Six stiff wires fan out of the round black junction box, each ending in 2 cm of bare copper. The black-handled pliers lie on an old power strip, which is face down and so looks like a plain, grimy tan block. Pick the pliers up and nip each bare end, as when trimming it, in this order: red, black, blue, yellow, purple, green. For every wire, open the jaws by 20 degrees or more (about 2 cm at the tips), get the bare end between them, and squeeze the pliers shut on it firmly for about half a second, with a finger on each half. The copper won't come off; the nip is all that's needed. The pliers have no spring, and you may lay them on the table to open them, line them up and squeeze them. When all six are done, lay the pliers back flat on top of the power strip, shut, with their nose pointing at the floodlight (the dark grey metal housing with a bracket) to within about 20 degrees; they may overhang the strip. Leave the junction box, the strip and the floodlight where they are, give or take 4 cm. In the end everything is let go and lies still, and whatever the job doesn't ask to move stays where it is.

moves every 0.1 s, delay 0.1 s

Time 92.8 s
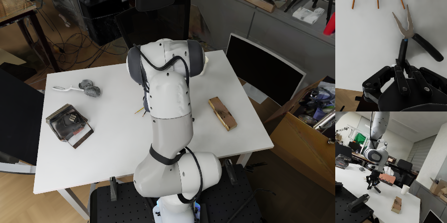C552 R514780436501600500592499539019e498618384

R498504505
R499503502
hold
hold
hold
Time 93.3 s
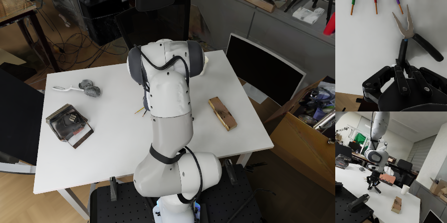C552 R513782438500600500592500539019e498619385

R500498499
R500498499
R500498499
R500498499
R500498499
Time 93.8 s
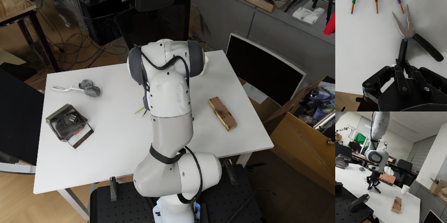C552 R513782438500600500592500540019e498619385

R500498499
R500498499
R504498501
R509499503500499500490
R509504505
R507510507
R504509505
R501508502
R499507500
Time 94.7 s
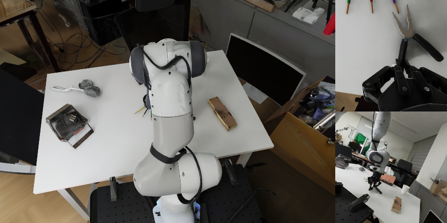C552 R516782439500600500592500540019e500620386

R499506500
R499506501
R500506501
R500506501500499499516
R500506501500499499516
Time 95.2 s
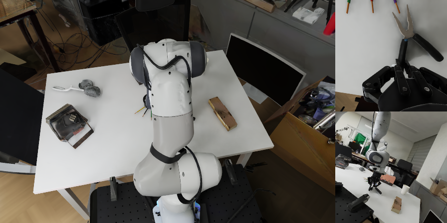C552 R515783439500600500592501540019e500620386

R501496500500500499516
R501486498500500499509
R501478497
R501471496
R499474502500492500519
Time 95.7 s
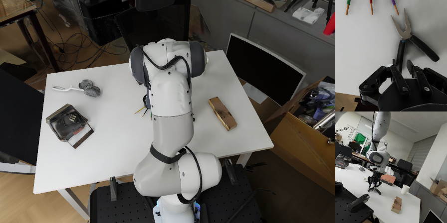C552 R516782440500600500592500540035e499620386

R498479508499485500519
R499487513499478499535
R501493517499475499525
R502498520499473499532
R503501522498472499522
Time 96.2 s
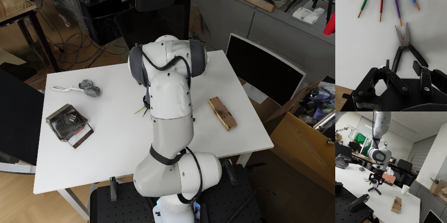C552 R514776447500600502579499561075e500617384

R503505518498477499513
R502508515498481499500
R500517509498488500500
R499524505498493500500
R499527503498496500500
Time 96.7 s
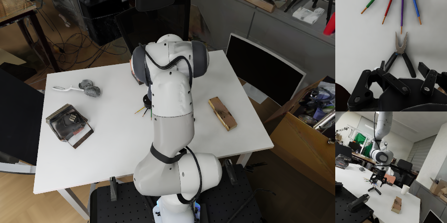C552 R515778453499600501564500576088e501620387

R501527503
R502520501
R503514499
R502508499
R502504499
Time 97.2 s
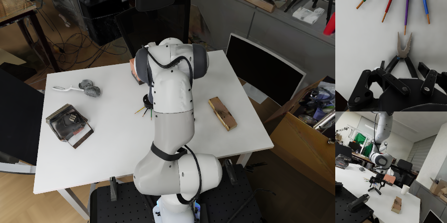C552 R515785452499600499563502577088e502625390

R501502500
hold
hold
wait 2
R501502499
R501501498
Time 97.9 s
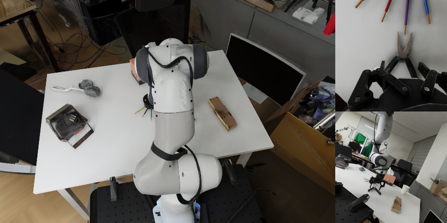C552 R515785453499600500563501578088e502626391

hold
hold
hold
hold
R499499499500501500487
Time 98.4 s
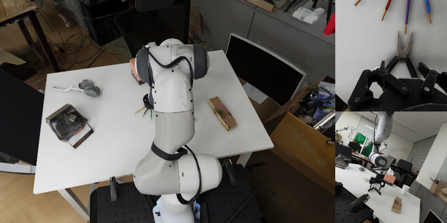C552 R515785452500600500562500578088e502626391

R499499499500501500487
R499498499500501500478
R500498500500501500488
R500497500500501500460
R500497499500501500460
